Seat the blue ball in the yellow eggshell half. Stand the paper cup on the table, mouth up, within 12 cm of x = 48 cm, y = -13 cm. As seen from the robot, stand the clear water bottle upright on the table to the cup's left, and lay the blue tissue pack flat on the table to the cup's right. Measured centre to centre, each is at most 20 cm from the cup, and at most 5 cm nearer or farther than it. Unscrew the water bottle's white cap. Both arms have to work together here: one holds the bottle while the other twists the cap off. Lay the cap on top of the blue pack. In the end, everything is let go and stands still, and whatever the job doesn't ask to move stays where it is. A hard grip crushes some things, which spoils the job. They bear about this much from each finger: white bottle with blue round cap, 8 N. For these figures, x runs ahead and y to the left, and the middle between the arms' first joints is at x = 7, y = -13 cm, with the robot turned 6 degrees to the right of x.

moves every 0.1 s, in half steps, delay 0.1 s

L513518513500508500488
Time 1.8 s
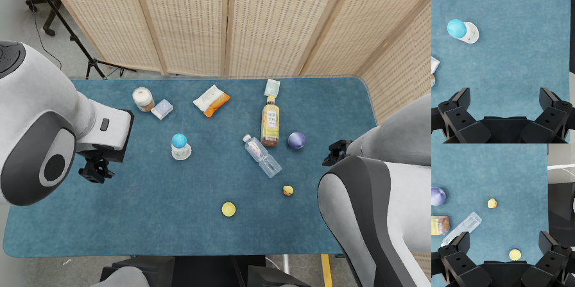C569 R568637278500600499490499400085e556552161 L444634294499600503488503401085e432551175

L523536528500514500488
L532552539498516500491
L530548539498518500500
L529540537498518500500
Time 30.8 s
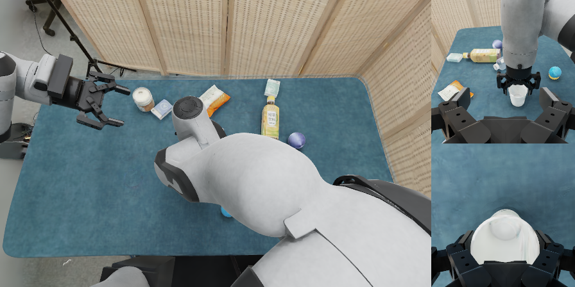C569 R487701317500600500488500401078e530562240 L446640331584554496492505400085e429547235

R502470498 L501550530511514527500
R504440498 L502542524508512523500
R508422497 L502538522508510521500
R525434492 L504538524508510523500
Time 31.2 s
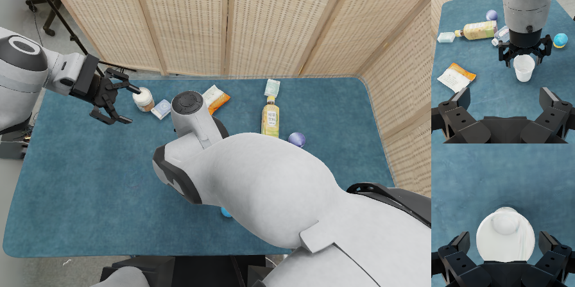C569 R487693317500600500488500401085e533559237 L447650337571570494481511402085e432549239

R541452488 L502540522508510523500
R547456489 L502538524508510521500
R547452489 L502538524508510521500
R550454487 L502540524508512523500
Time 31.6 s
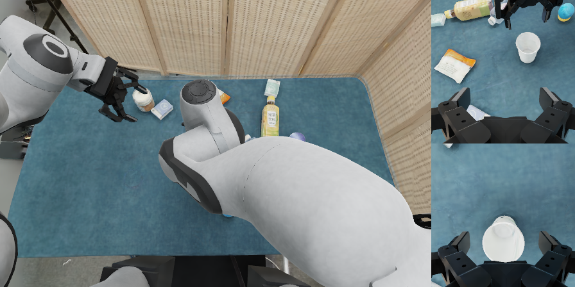C569 R495682316500600500487500401085e540553229 L448658341559581494473513405085e434550242

R552460487 L504538524508512523500
R554458487 L503540526508510521500
R552456487 L501540526508510523500
R552458485 L502538522508510523500
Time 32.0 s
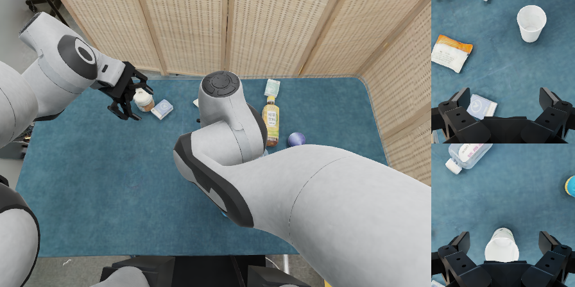C569 R505673313500600500487500401085e547548222 L448666346544590496463514408085e437551245

R552458487 L506536525508510521500
R552458487 L502538524508510521500
R552458487 L498540524508508523500
R552458487 L504540524508508523500
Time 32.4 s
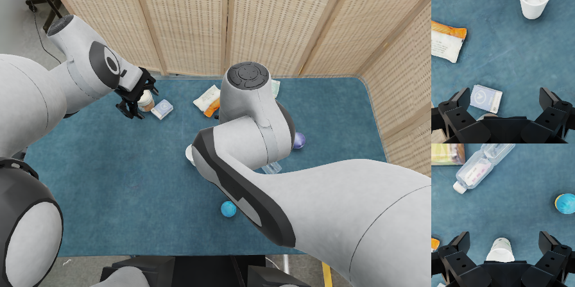C569 R516664311500600500487500401085e554545213 L449673351529596499454513412085e441554249

R552458487 L506538525508510523500
R550458487 L502540524508510521500
R552458487 L499538526508510523500
R552458487 L499538526508510523500
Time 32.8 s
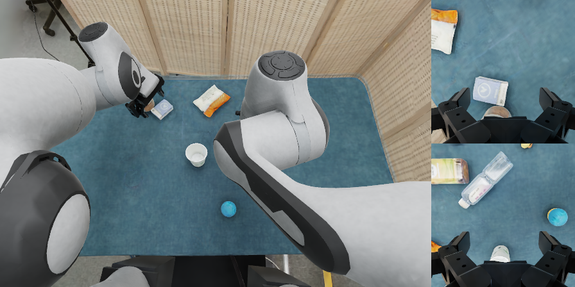C569 R527655309500600500487500401085e560544204 L450681356514599504446511417085e446557253

R552458487 L501538526508508523500
R550458487 L502538524508508521500
R545462488 L500534522508508521500
R537470490 L500528520506508517500
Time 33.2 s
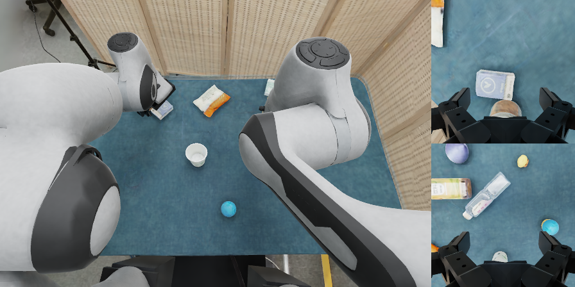C569 R538646306500600500487500401085e565543196 L451689361499599510439507421085e451561258

R529476493 L500522516505506515500
R517486496 L497514510501502508500
R506494499 L497516512503502510500
L499518514503504510500
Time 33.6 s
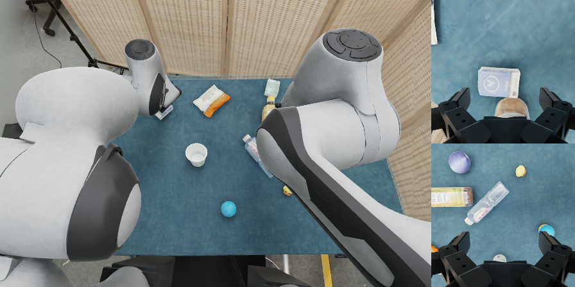C569 R543641305500600500487500401085e567544192 L451692364491599514435505424085e455564260

L501522514503504512500
L501520510503504508500
L497514510503504508500
L495514508501504508500
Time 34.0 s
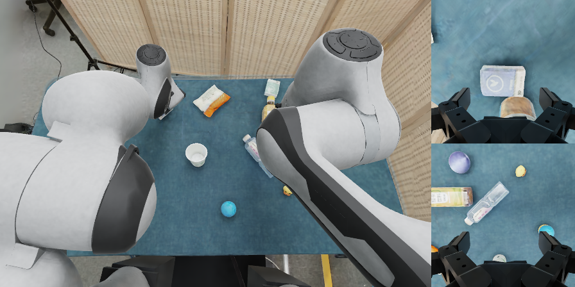C569 R543642305500600500487500401085e567544192 L451696366485597517433502426085e459567262

L499516508501504508500
L501514510503502508500
L497510506
L498504502
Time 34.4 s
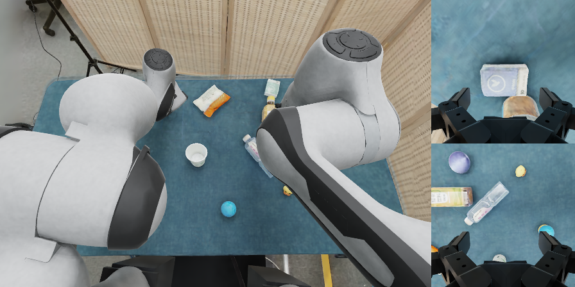C569 R543642305500600500487500401085e567544192 L452698367480596519431500427085e461569263

hold
L496502500
hold
hold
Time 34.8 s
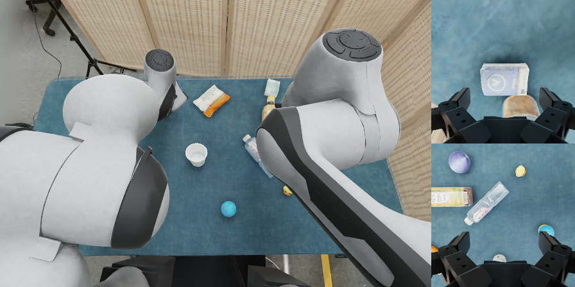C569 R543642305500600500487500401085e567544192 L451698368480596519431500427085e462569263

hold
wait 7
R523480494 L498512504
R543460490 L497524506
R560446486 L495534508
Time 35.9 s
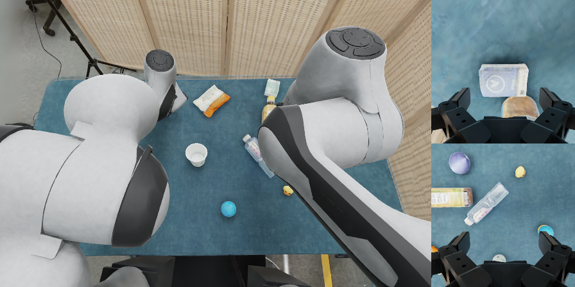C569 R545639305500600500487500401085e568544191 L451700368479596519431499427085e462570264

R539466488 L499522506
R535474491 L497516506
R543468492 L497516506
R559450488 L495526506
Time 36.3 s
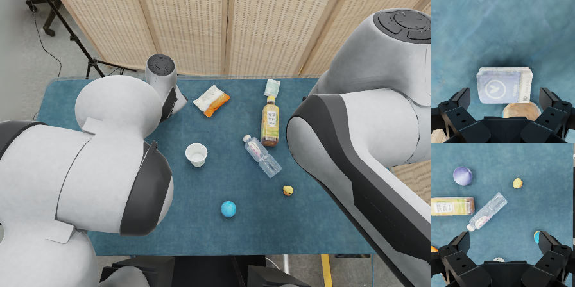C569 R554632303500600500488500401085e570545186 L450704369479596519431499427085e462573267

R539464488 L497520506
R533470489 L497516506
R543468492 L497516506
R559450488 L495524506
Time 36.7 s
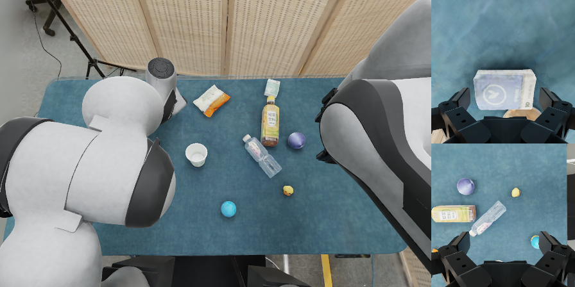C569 R563624301500600500488500401085e572546182 L449709370479596519431499427085e462576269

R541464488 L498518504
R533472489 L500504502
R541468492 L502496500
R555454487
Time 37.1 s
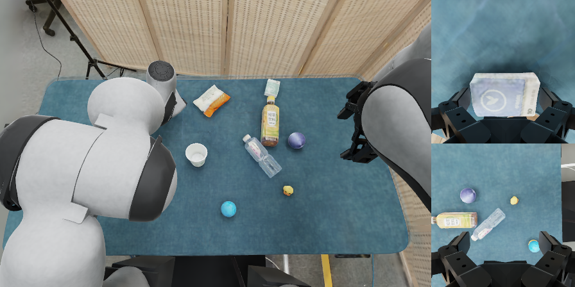C569 R572616299499600500488500401085e573546179 L449712370479596519431500427085e462578271

R541464488
R529476491
R527482495
R531478495
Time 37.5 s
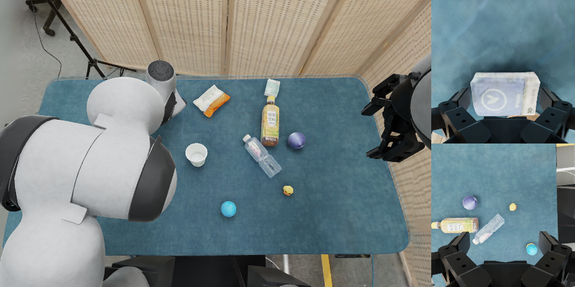C569 R580609297499600500488500401085e573547177 L449711370480596519431500427085e462578271

R525480494
R517486496
R515490495
R517492496
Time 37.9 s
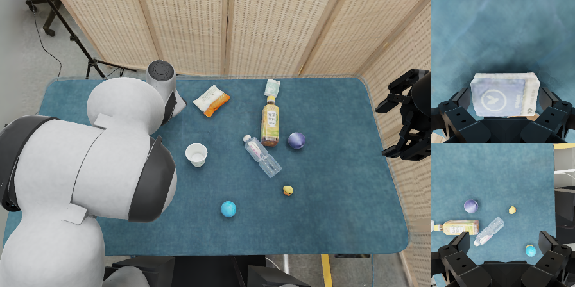C569 R584605297499600500488500401085e573547177 L449711370480596519431500427085e462578271

R517492496
R515490495
R515490495
R510494497
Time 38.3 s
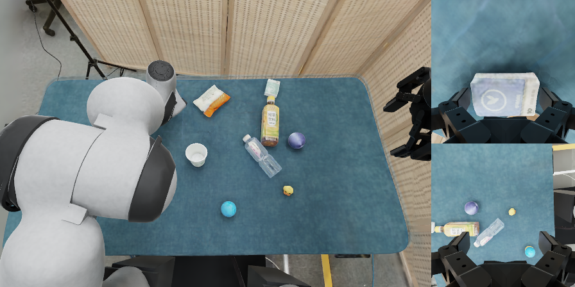C569 R586603296499600500488500401085e573547177 L449711370480596519431500427085e462578271

R506498499
hold
hold
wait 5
L500500500498498500460
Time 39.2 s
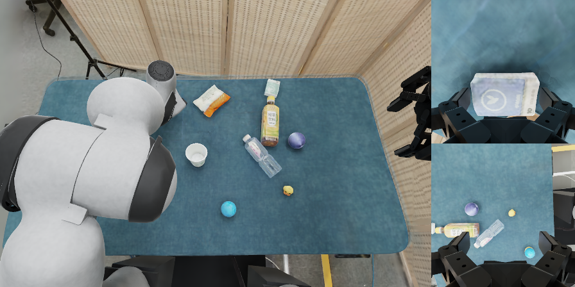C569 R587602296500600500488500401085e573547177 L449711370480596519431500427085e462578271

L500500500498498500460
L500500502500500500460
L500500502500500500460
L498502500500500500460
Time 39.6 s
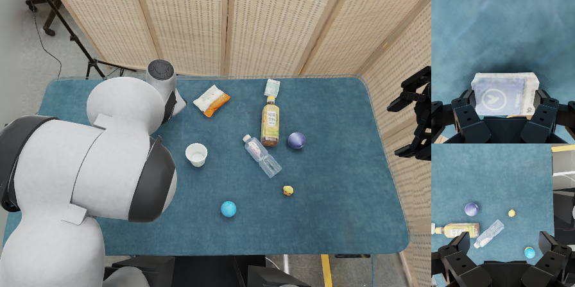C569 R587602296500600500487500401085e573547177 L449711370480596519432500427066e462578271

L498502500500500500460
L500500500500500500460
L500496500
L512462503500490500490
L525428508500482500490
